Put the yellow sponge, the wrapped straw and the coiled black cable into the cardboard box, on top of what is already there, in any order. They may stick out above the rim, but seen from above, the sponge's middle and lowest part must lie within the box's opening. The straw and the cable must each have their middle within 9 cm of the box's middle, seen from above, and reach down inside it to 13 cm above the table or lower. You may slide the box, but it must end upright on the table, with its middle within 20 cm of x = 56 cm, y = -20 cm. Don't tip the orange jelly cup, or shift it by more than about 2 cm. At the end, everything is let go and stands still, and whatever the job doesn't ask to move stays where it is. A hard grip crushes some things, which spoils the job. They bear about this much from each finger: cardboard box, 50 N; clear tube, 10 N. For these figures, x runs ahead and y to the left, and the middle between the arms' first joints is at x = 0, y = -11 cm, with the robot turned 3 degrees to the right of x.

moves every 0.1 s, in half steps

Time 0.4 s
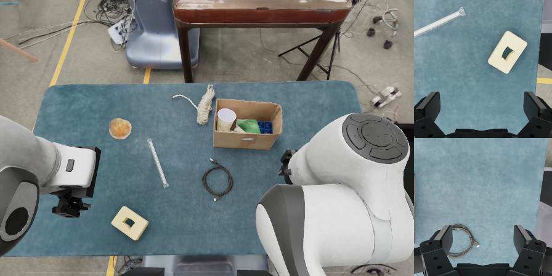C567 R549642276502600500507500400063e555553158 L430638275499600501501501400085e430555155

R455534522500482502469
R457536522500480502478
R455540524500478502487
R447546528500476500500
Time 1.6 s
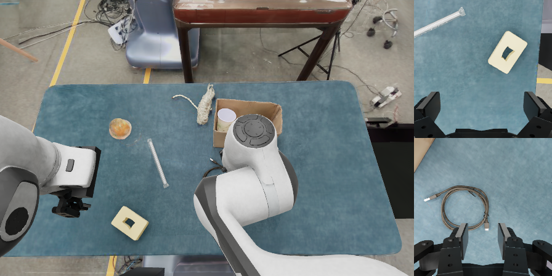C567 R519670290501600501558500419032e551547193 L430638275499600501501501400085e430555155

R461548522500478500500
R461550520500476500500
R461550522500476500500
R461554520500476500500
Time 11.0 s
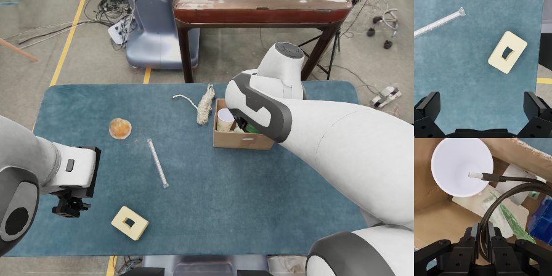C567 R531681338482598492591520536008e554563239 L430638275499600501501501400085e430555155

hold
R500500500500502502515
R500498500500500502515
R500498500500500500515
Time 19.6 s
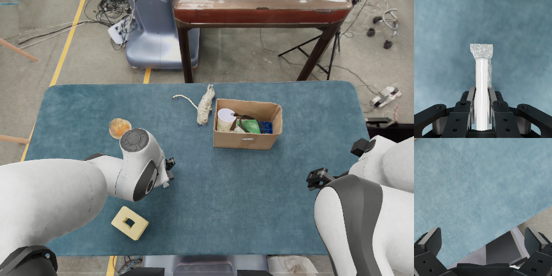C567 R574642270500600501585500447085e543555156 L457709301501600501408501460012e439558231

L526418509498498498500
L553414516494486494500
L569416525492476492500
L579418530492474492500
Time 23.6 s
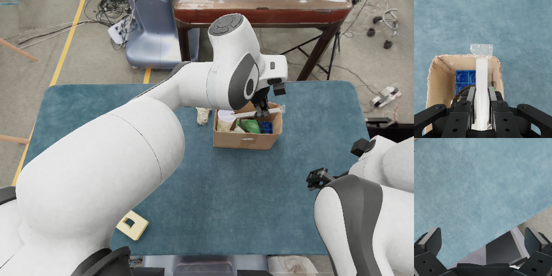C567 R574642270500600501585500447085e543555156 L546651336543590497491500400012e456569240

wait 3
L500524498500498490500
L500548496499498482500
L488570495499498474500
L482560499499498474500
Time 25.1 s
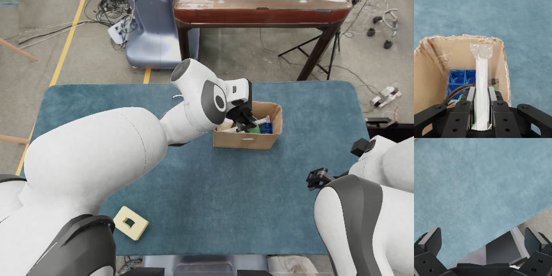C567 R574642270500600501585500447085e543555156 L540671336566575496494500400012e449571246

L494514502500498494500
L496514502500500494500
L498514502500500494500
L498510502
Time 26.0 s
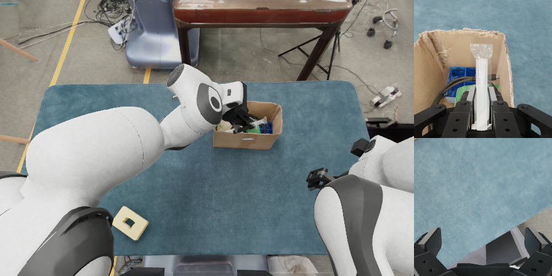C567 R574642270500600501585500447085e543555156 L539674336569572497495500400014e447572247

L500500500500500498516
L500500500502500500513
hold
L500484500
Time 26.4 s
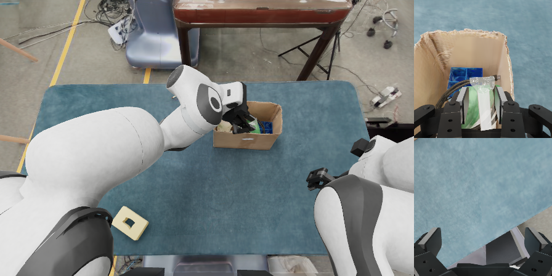C567 R574642270500600501585500447085e543555156 L539673337569572497495501400028e447572247

L500470498
L498444498
L496432498
L496438500
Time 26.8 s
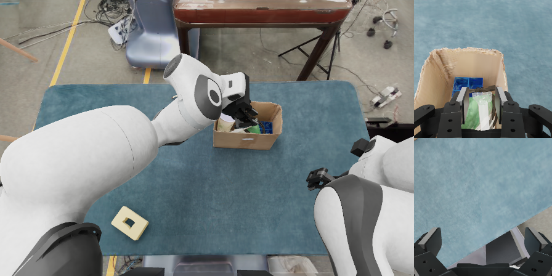C567 R574642270500600501585500447085e543555156 L539663336569572498495501400028e446568243

L498452500
L500480500
L498496500
hold
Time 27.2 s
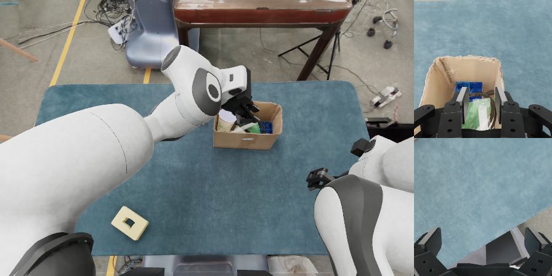C567 R574642270500600501585500447085e543555156 L539657336569572497495501400028e446566241

hold
hold
hold
L483504487500502502540
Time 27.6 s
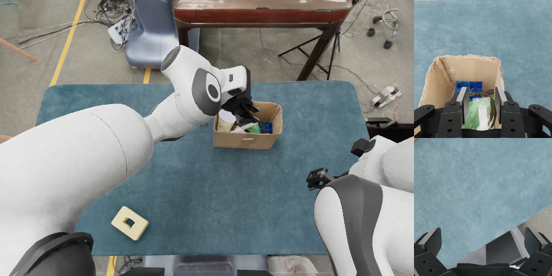C567 R574642270500600501585500447085e543555156 L539657336569572497495501400030e445565240

L465508474500504504540
L446512459502506506540
L442512457502506506540
L454512462500504504536
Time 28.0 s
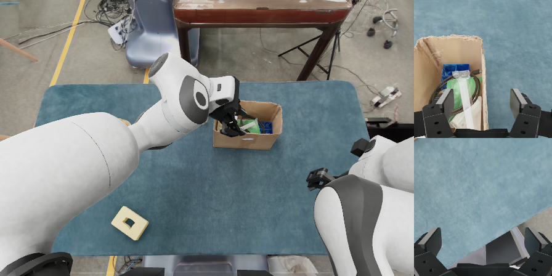C567 R574642270500600501585500447085e543555156 L529660329566575495491501400063e443561235

L456512464502504504527
L450512460502506504518
L440514453502506506509
L440512455502506506500
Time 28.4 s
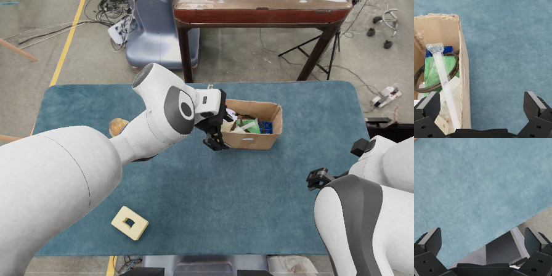C567 R574642270500600501585500447085e543555156 L518663321562578493487502401085e440557229

L444514457504506508500
L444516455502508508500
L467510472502504504500
L467508474502504504500
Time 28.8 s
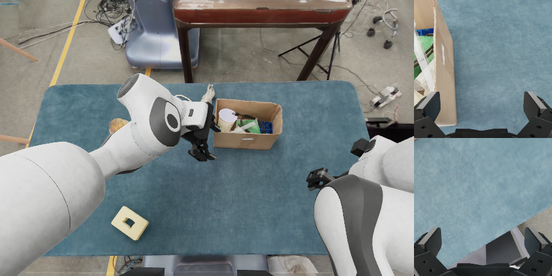C567 R574642270500600501585500447085e543555156 L509666313559581492482503402085e438554222

L457512468502506506500
L438518453502508508500
L461508472502504504500
L469510475502504506500
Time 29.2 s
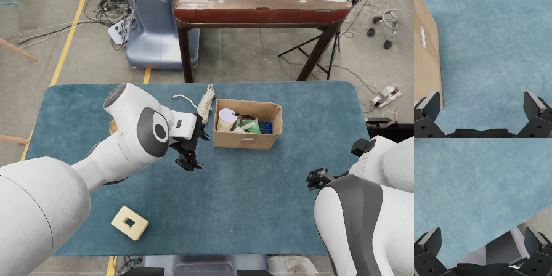C567 R574642270500600501585500447085e543555156 L500668307555583490478503402085e437551217

L461514468502508508500
L440520455502508508500
L461508472
L465510472502504504500
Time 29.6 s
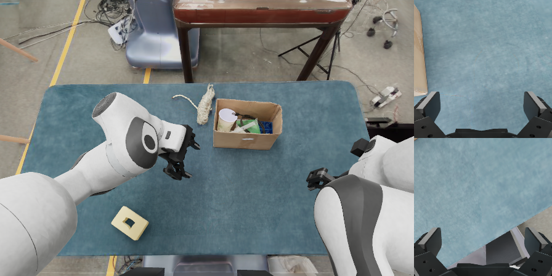C567 R574642270500600501585500447085e543555156 L491671300551586489474503404085e436550212

L460514466504508508500
L440520455504508510500
L463510474502504506500
L467512476502504504500
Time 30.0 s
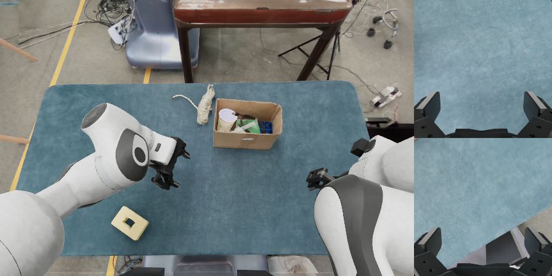C567 R574642270500600501585500447085e543555156 L482674294546588488469503405085e435549207

L457518468502506506500
L438522455502508508500
L463510472502504506500
L469510477502504506500
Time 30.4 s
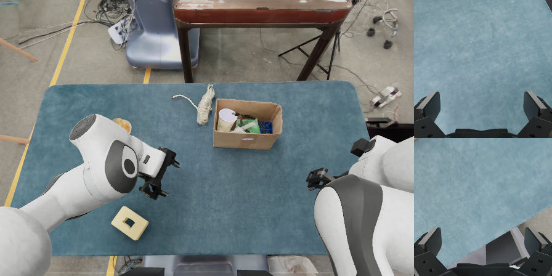C567 R574642270500600501585500447085e543555156 L473677287541590487465503406085e434548202

L459518470504506506500
L440526455504508508500
L463512474502504504500
L469512477502504506500
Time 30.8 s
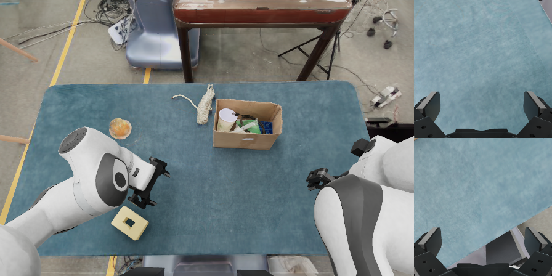C567 R574642270500600501585500447085e543555156 L465681281537592487461503408085e434547198

L459518472502506506500
L440528455502508508500
L461514474502504504500
L469514479502504506500
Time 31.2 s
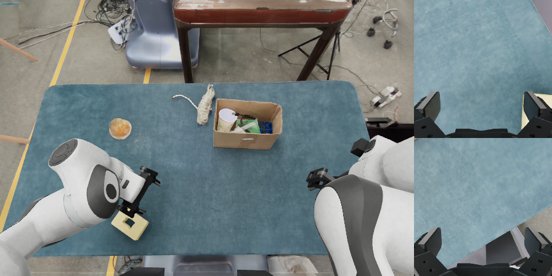C567 R574642270500600501585500447085e543555156 L456685274533593486457502409085e433547195

L459522470504506506500
L442532455504506508500
L463516474502504504500
L469514479502504504500
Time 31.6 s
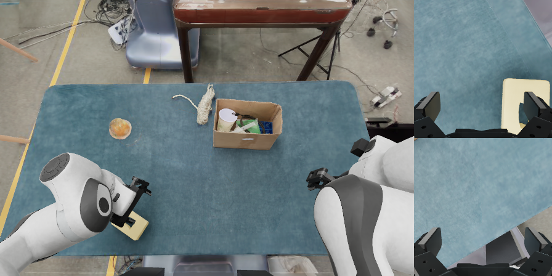C567 R574642270500600501585500447085e543555156 L448690268529595486454501411085e433547193

L461522474502506506500
L446534459502506508500
L465520476502502504500
L479514487502502502500
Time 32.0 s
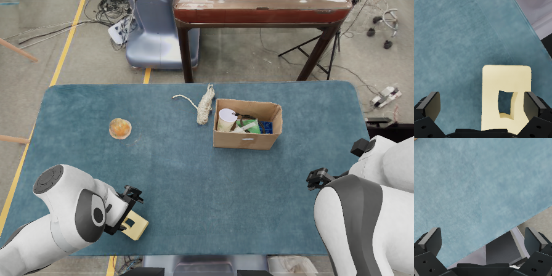C567 R574642270500600501585500447085e543555156 L440694262525596486451500413085e432547193

L479516485
L475522481
L479518487500502502500
L484512493
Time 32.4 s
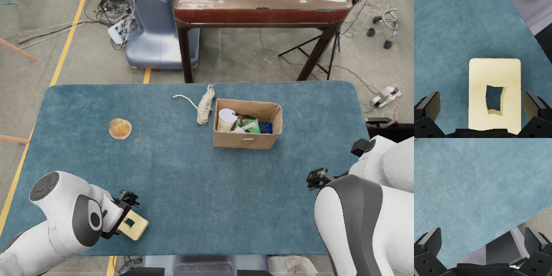C567 R574642270500600501585500447085e543555156 L437697260524596486450500413085e431547194

L486510491
L486510491
L488510491502500502500
L490510494
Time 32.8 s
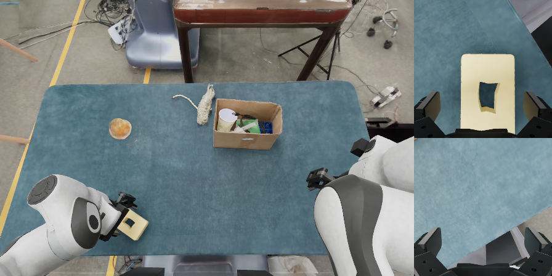C567 R574642270500600501585500447085e543555156 L434699258523596487450500414085e431547195

L488510491
L492506496
L496504500
hold
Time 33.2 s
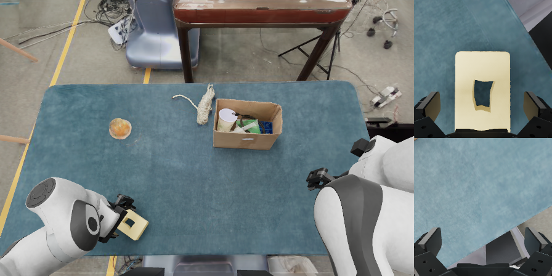C567 R574642270500600501585500447085e543555156 L433700257523597487450500414085e431547197

hold
L502520500500502502500
L504536498
L504542498
L502522502
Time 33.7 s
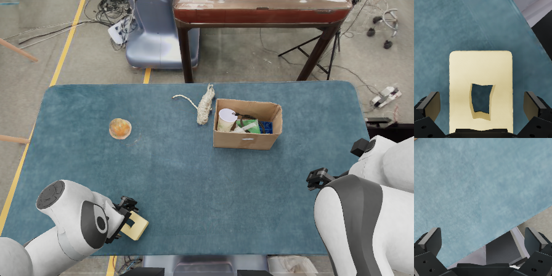C567 R574642270500600501585500447085e543555156 L433706256522597486449499414085e430548205

L502514502
L502516500
L500520500
L500518502
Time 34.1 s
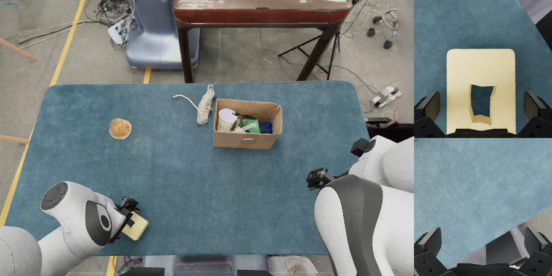C567 R574642270500600501585500447085e543555156 L433710256522597486449499414085e430549211

L502514502
L502516500
L500516502
L500510502
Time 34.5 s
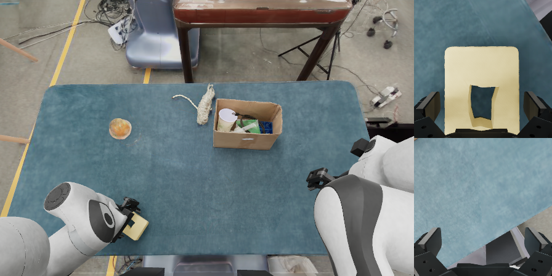C567 R574642270500600501585500447085e543555156 L433712256522597486449499414085e430550215

hold
hold
hold
hold
L502500500502500500460
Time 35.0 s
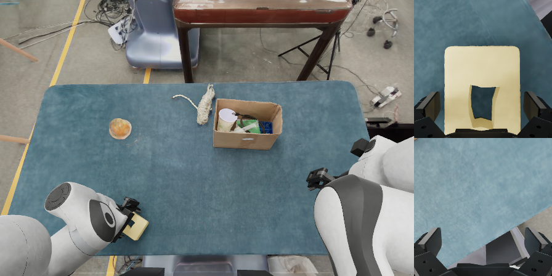C567 R574642270500600501585500447085e543555156 L433713257522597487449500414083e430551216

L500498500502500500460
L500498498500500500460
L500498500500500500460
L500482500500500500460
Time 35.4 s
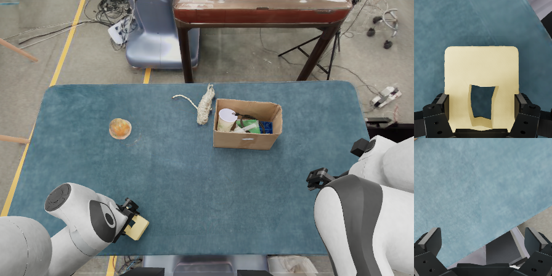C567 R574642270500600501585500447085e543555156 L434712257522597487449500414058e430550213

L500466500500500500460
L513442513500500500460
L525432523500498500460
L538444538498494500490
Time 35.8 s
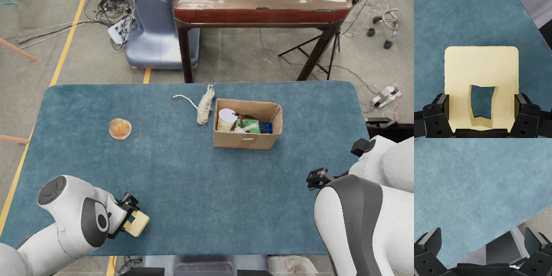C567 R574642270500600501585500447085e543555156 L437701260522597488450501413057e431547200

L544460540498492500490
L546470544500492500490
L531478529
L531476527500494500490
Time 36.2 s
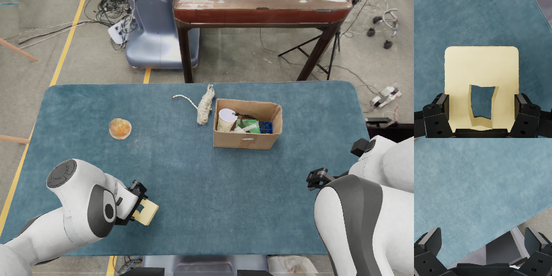C567 R574642270500600501585500447085e543555156 L445695268523597489455501411058e433547197

L536472534498490500490
L550462546500490500490
L533474530
L527478525500494500490
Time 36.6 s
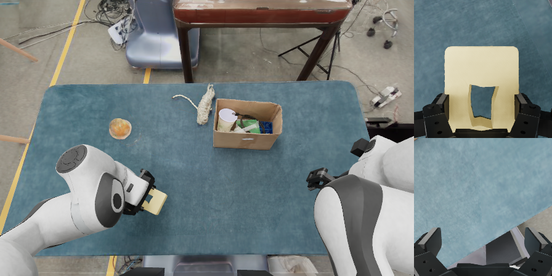C567 R574642270500600501585500447085e543555156 L453689275523597490460501408058e434547197

L534474534498490500490
L550462548500488500490
L533476532498494500490
L527482527498494500490
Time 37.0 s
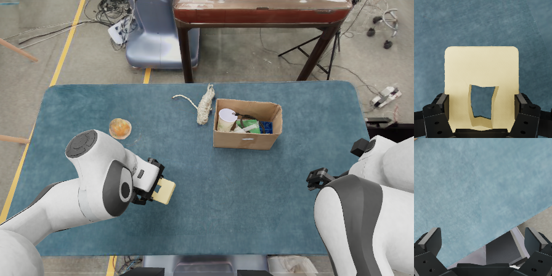C567 R574642270500600501585500447085e543555156 L460683282524597492466500406058e434547197

L534476536498490500490
L550464548500488500490
L535476530500492500490
L529482529500492500490
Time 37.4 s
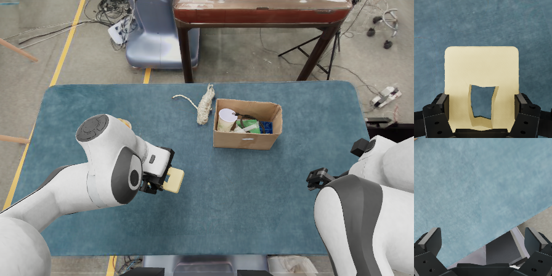C567 R574642270500600501585500447085e543555156 L468677290525597493472501404058e435547199

L534480538500490502490
L552470550500490502490
L535482532498492500490
L529486531498492500490
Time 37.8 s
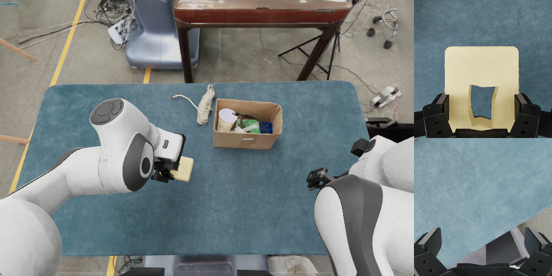C567 R574642270500600501585500447085e543555156 L475672297525597495479500402058e436548203

L536484540500490500490
L556476553500488500490
L536486534498492500490
L528492533498492500490
